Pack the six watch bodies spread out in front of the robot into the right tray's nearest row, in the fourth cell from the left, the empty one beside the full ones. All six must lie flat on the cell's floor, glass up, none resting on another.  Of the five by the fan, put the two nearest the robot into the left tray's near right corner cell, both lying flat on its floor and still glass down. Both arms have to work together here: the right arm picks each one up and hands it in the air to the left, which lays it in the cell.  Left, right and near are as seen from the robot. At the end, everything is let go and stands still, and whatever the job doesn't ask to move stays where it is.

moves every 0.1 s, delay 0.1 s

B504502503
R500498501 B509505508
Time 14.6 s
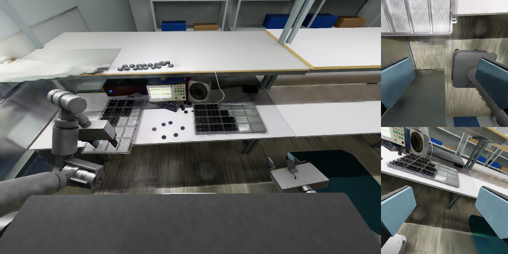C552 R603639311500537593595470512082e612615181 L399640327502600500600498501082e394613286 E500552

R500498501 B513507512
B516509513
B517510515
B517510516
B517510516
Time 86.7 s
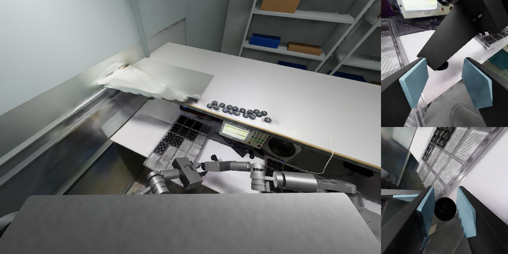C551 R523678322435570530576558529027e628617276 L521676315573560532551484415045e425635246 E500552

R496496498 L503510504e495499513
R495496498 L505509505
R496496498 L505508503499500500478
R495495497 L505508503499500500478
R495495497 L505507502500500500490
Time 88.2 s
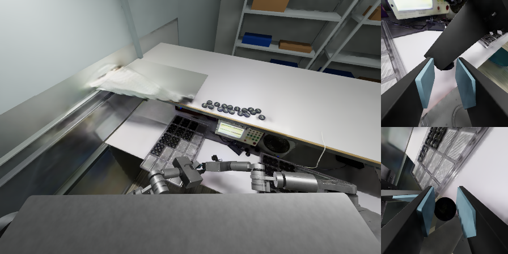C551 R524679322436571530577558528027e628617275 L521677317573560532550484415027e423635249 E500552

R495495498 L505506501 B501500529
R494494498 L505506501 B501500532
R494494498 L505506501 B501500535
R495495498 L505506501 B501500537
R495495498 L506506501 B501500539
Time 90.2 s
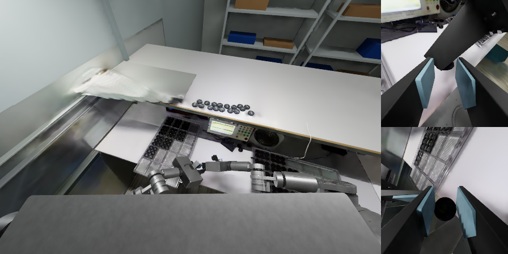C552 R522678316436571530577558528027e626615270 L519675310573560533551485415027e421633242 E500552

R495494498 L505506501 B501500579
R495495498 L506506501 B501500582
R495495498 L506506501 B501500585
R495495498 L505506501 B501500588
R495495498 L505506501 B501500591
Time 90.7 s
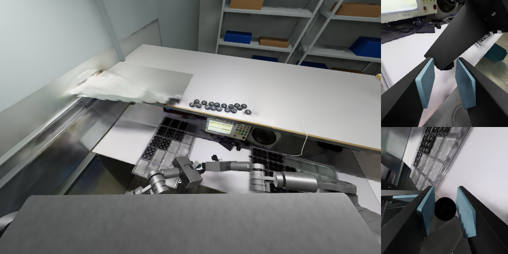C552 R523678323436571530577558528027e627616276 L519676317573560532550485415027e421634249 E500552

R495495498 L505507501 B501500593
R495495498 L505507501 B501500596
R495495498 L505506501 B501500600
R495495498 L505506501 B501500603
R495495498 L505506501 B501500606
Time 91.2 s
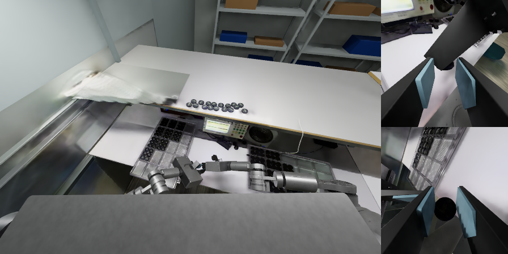C552 R523678323436571530577558528027e627616276 L519676317573560532550485415027e421634249 E500552

R495495498 L505506501 B501500609
R495495498 L505506501 B501500612
R495495498 L505506501 B501500615
R495495498 L505506501 B501500618
R495495498 L505506501 B501500620
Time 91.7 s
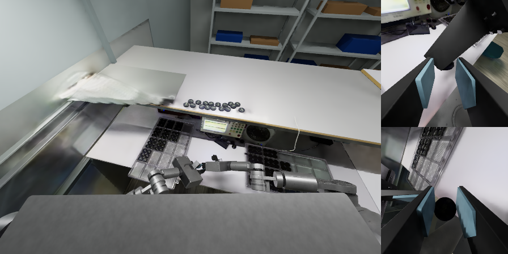C552 R522678323436571530577558528027e627616276 L519676317573560532550485415027e421634249 E500552

R495495498 L505506501 B501500623
R495494498 L505506501 B501500625
R495495498 L505507501 B501500628
R495495498 L505507501 B501500631
R495495498 L505507501 B501500634
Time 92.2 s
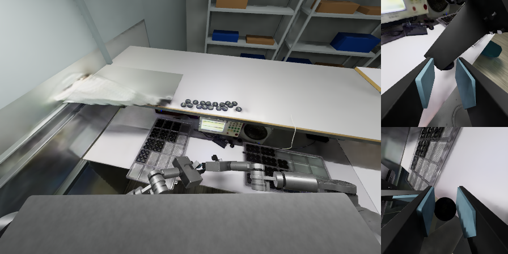C552 R521679320436571530577558527027e624617273 L518677314573560532550485415027e419635247 E500552

R495495498 L505506501 B501500636
R495495498 L505506501 B501500638
R495495498 L505506501 B501500638
R495495498 L505506501500500500517 B501500638
R495495498 L505506501500500500517 B501500637
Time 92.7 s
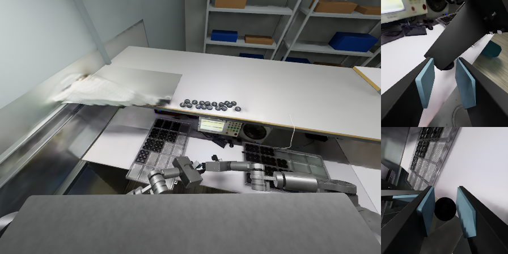C552 R521679320436571530577558528027e624617273 L518677314573560532550484415031e419635247 E500552

R495495498 L505507501499500500509 B501500635
R495495498 L504507503 B501500635
R495495497 L504507503 B501500635
R495495497 L505507503 B501500635
R495495498 L505507503 B501500636
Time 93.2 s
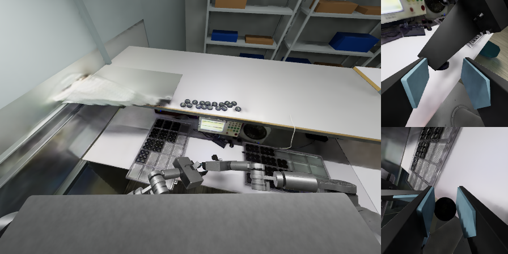C552 R520679320436570531577558527027e625617273 L518676313574560531549484415043e419635246 E500552

R495495498 L505507504 B501500637
R495495497 L505507504 B501500638
R495495497 L505508503 B501500640
R495496498 L505508503 B501500643
R495495498 L505507504 B501500646
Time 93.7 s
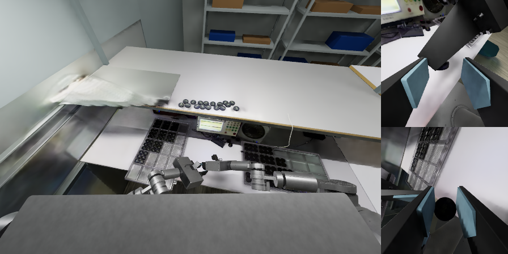C552 R521678320436570531577558527027e625617273 L519676313574560531549484414043e419635246 E500552

R495495498 L505507504 B501500649
R495496497 L505508503 B501500652
R495495497 L505508503 B501500653
R495495498 L505508503 B501500655
R495495498 L505507504 B501500657
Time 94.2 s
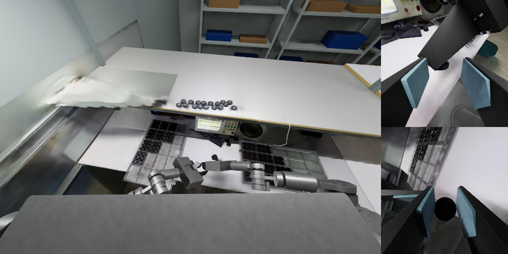C552 R521678320436570531577558527027e625617273 L519676313574560531549484414043e419635246 E500552

R495495497 L505507504 B501500660
R495495497 L505508503 B501500662
R495496498 L505508503 B501500664
R495496498 L506508504 B501500666
R495495498 L505508504 B501500668
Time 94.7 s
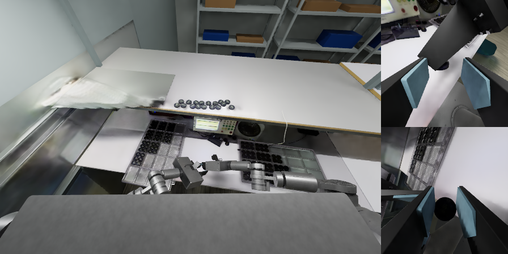C552 R521678320436570531577558527027e625617273 L518676313574560531549484415043e419635246 E500552

R495495498 L505508503 B501500670
R495495498 L506508504 B501500673
R495495497 L505508503 B501500677
R495496497 L505508503 B501500680
R495496498 L505508503 B501500682
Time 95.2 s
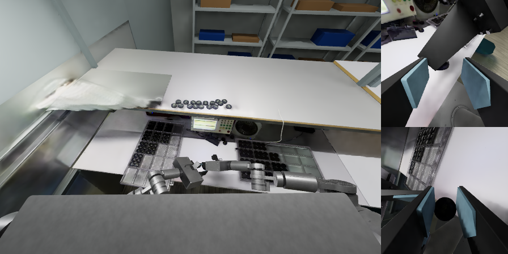C552 R521678320436570531577558527027e624617273 L518676313574560531549484415043e419635246 E500552

R495495498 L505507504 B501500684
R495495498 L506507504 B501500686
R495495498 L505508503 B501500689
R495495497 L505507503 B501500691
R495495497 L505507503 B501500694
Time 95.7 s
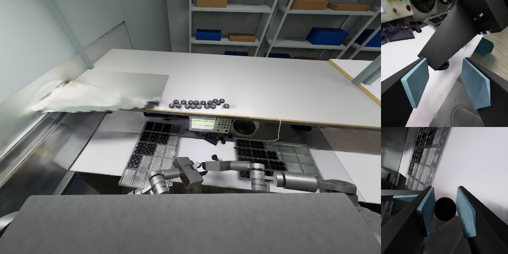C552 R521679320436570531577558527027e624617273 L519676313574560531549484415043e419635246 E500552

R495495498 L505508503 B501500697
R495495498 L506507504 B501500700
R495495497 L505507504 B501500703
R495495497 L505508503 B501500706
R495496498 L505508503 B501500708
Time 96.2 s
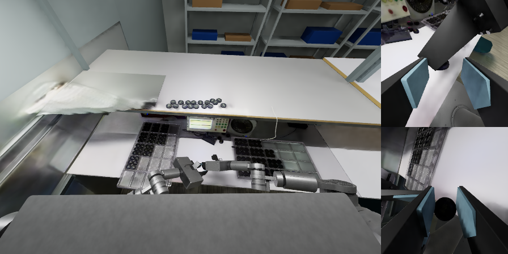C552 R521678324436570530576558528027e625616278 L519675317574560532550484415043e421634249 E500552

R495495498 L506508504 B501500710
R495495498 L506508504 B501500711
R495495497 L505508503 B501500712
R495496498 L505508504 B501500713
R495496498 L506508504 B501500714
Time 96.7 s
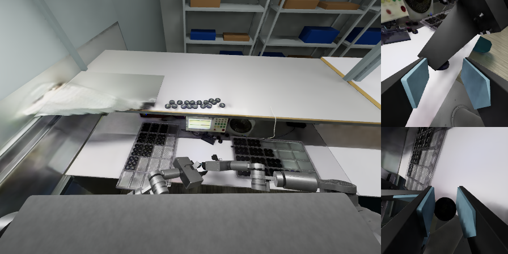C552 R521678324436570530576558528027e625616277 L519675317574560532550484415043e420634249 E500552

R495495497 L505508504 B501500715
R495495497 L505508503 B501500717
R495495498 L506508503 B501500718
R495495498 L506508504 B501500721
R495496497 L506508504 B501500723
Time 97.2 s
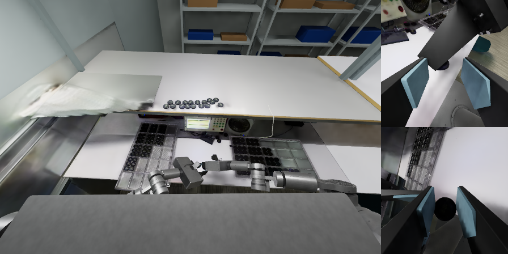C552 R521678324436570530576558528027e625616277 L519675317574560532550484415043e420634249 E500552

R495496497 L506508504 B501500726
R495495498 L505508504 B501500729
R496495498 L505508504 B501500731
R496495498 L506508503 B501500734
R495495498 L505508503 B501500737
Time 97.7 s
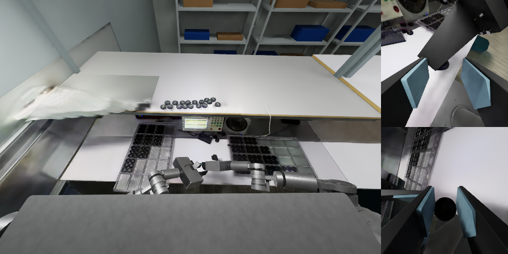C552 R521678324436570530577558528027e626616277 L519676317574560532550484415043e420634249 E500552

R495495498 L505507503 B501500739
R495495497 L505507503 B501500742
R495496497 L505508503 B501500745
R495495498 L505508503 B501500748
R495495498 L505507503 B501500751
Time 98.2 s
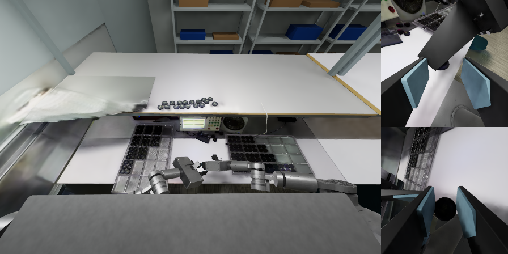C552 R521678324436570530577558528027e626616278 L519676317574560532550484415043e421634249 E500552

R495495498 L505507504 B501500753
R495495498 L505507503 B501500754
R495496497 L505508503 B501500755
R495496497 L505508503 B501500755
R495495497 L502505502 B501500755
R495495498 L499502501 B501500755
R495495498 L494498499 B501500755
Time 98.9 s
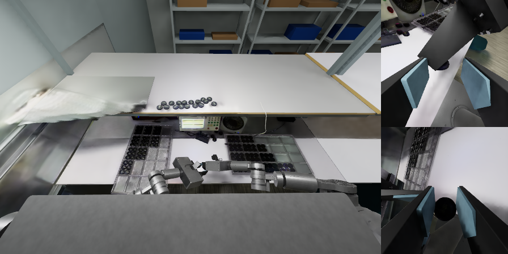C552 R521678324436570530576558528027e625616278 L519676317574560532550484415043e420634249 E500552

R495495498 L490494496 B501500754
R495496498 L488492495 B501500754
R497497498 L487491495 B501500753
R498498499 L487493498 B501500750
L488494502 B501500742
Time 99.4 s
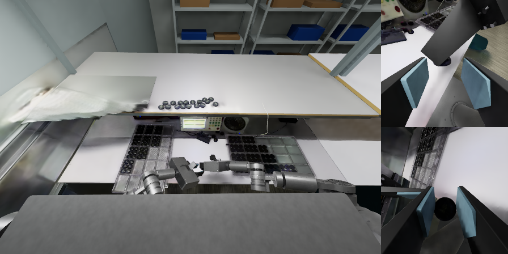C552 R516675323432567528573561532027e623616281 L512673315573561533552483416043e416635245 E500552

L491496503 B501500728
L493497503 B501500705
L496499502 B501500674
B501500638
B501500599
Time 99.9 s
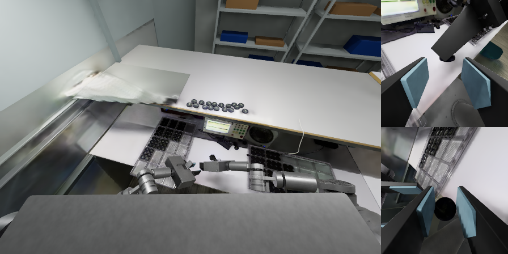C552 R516675322431567527572561533027e625616279 L508671315572561534553483417043e414635246 E500552

B501500565
B501500538
B501500519
B501500508
hold
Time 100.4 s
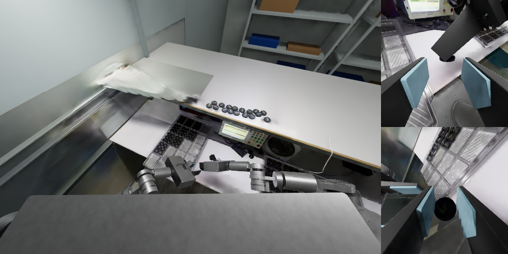C551 R520675321432567529573561531027e628617276 L513672315573561531550483415043e415636248 E500552

hold
hold
L503503499
L505507499
L509511500
L512514501
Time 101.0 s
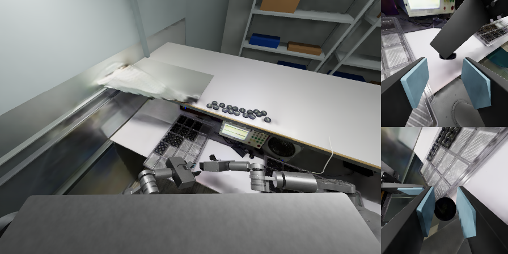C551 R520675321432567529573561530027e628617276 L514675315573561531550483415043e416636248 E500552

L510511502
L508507502
L504502502
hold
hold
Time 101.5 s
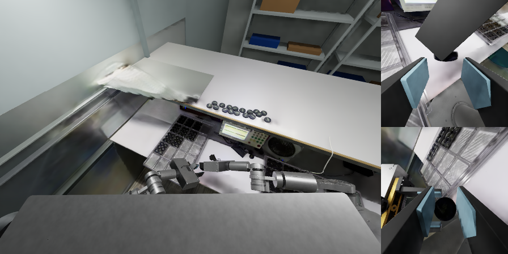C551 R520675321432567529573561530027e628617276 L517679315573561531550483415043e420635249 E500552

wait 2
L505501502
L509502504
L508502504
L505502503
L502501501
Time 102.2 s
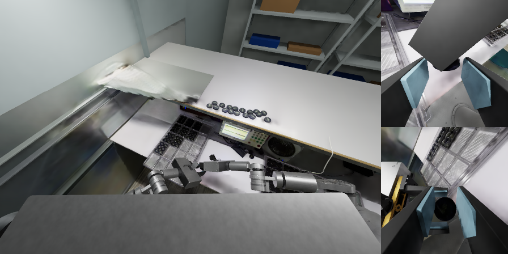C551 R520675321432567529573561530027e628617276 L520680317573561531550483415043e422635250 E500552

hold
hold
hold
L500499500500500500479
L500499500500500500479
L500500500500500500490
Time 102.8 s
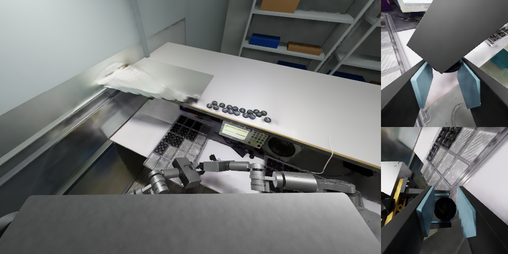C551 R520675322432567529573561530027e628617276 L520680317573561531550483415030e422635250 E500552

L500500500500500500495
L500499500500500500495
L500499500500500500495
L500500500500500500505
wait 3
R500500500500500500514
R500500500500500500509
hold
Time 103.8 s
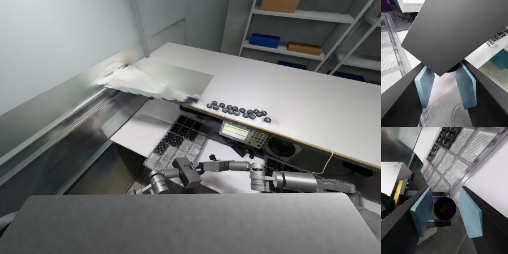C551 R520675322432567529573561531036e628617276 L520680317573561531550483415028e422635250 E500552

hold
hold
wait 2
R504494503501500500505
R507489505500500500505
R514482503
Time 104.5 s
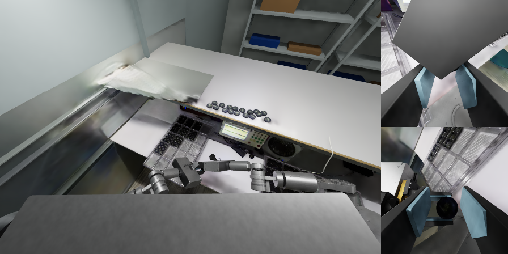C551 R520674322432567529573561531040e629616276 L520680317573561531550483415028e422635250 E500552

R520475501
R530475498501502498500 L493502501500496502500
R536476497501503497500 L487504503499492505500
R541490501502508494500 L472511505496484509500
R545503507502514491500e513507473 L458515509495477513500e512499474
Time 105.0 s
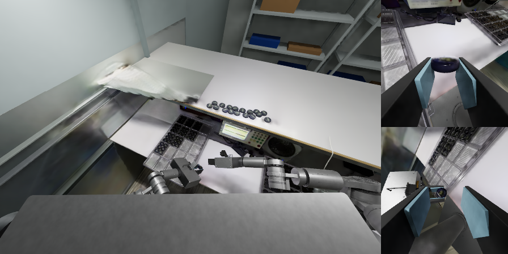C551 R534662322435569533576558529041e640610275 L515682319566566537559486421028e425635246 E500552

R550515510502518488500 L452518508495474514500e512498479
R555524512503521485500 L449518510496474515500
R557524515503523484500 L463519505496481511500
R556524514503523485500 L478519503497488507500e500500507
R555523515504522485500e485517481 L489518502499494504500e488503515
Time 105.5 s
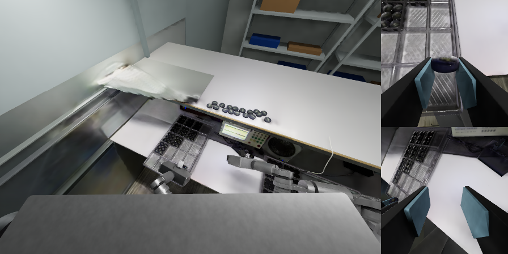C551 R564671330472578556594534499041e641616263 L493692323530581551588498452028e432633236 E500552

R556524514503522484500e481517484 L497516502
R555524513503523485500 L500509501
R554522514503522485500 Le489502511
R553525517503520486500 Le487502513
R549528521503518487500
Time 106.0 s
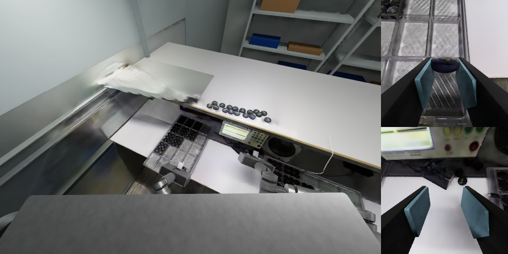C551 R595684338521575562591508460041e633623258 L492697324526581552590499455028e428635241 E500552

R537530523502512491500
R524530525501505496500e483504509
R514522518e488503506
R507513511 Le493501508
R502505506 Le493501507
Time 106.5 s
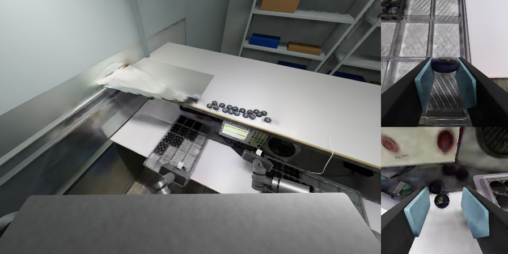C551 R611698348539570560585498447041e625625263 L492697324526581552589500455028e427635243 E500552

hold
hold
hold
hold
hold
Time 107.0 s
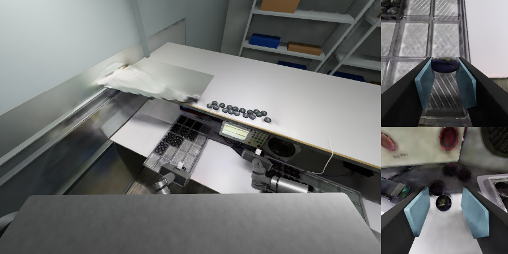C551 R611699349539570560585499447041e624625264 L492697324526581552589500455028e426635244 E500552

hold
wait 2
R501504503 L499504499
R502508505 L499509498500502500500
R501512504 L499513498
R500515504 L499515500
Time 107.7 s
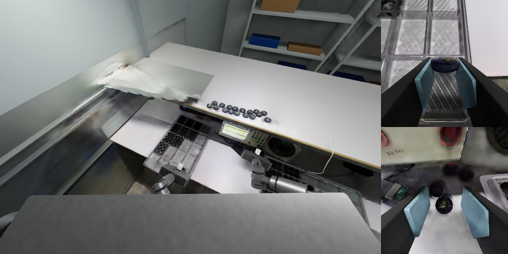C551 R611702350539570560585499447041e623625264 L492700323527581551589500454028e425635244 E500552

R500512502 L499511500
R500507500 L499507500
R500504500 L500504500
R500502500
R500501500500501500481 L500500500500501500514
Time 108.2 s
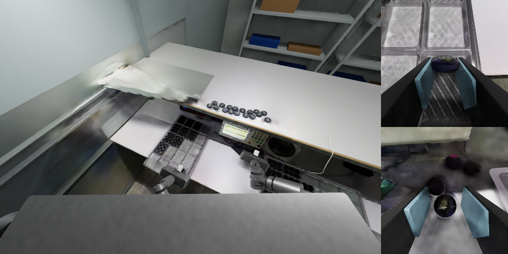C551 R611706351539570560585499447041e620625265 L491705323527582551588500453028e424635245 E500552

R500500500500501500481 L500500500500501500508e496500504
R500499500500500500491
R500499500500500500495
R500500500500500500495
R500500500500500500495
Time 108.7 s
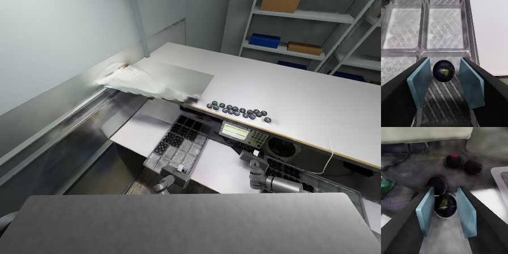C551 R611706351539570560584499446028e620625265 L492704323528581551588500453036e424635246 E500552

R500499500500500500505
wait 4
R499493498
R498486496
R494471492499499501500
R492457489
R481459487500496504500
R471464485499492506500
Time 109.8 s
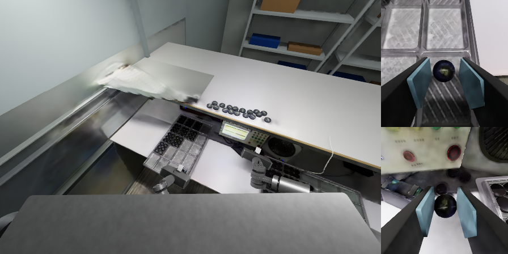C551 R607692348537571560586500448028e625624263 L492704323528581551588500453036e424635246 E500552

R457475483498487509500
R446486483498483512500e505503484
R442491481497482513500e502504484 L500493500
R438492481497481515500 L500486500
R438492482497481514500 L504471498500503497508
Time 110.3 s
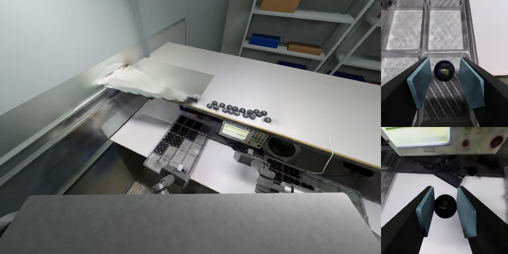C551 R580682339504578563595517473028e629625257 L491702323528581551588500453036e422635246 E500552

R438492481497480514500 L507459495501507495508
R437491481497480515500 L518453487503517490500
R439491481497480514500e495501503 L527450480504526485500
R438491482497480514500e491501507 L525455480505527484500e468501507
R438492482497481514500 L521462483505524486500e476499508
